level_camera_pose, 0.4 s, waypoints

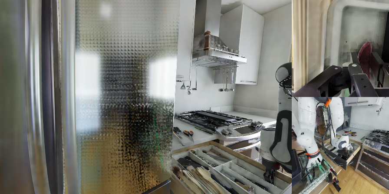R 775 567 658, 14 99 0, -86 12 -49, 22. Camera 429, 0 9 100, 100 -3 0
R694642414514599500414512451022

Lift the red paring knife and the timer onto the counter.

R694642414515599500414513451019
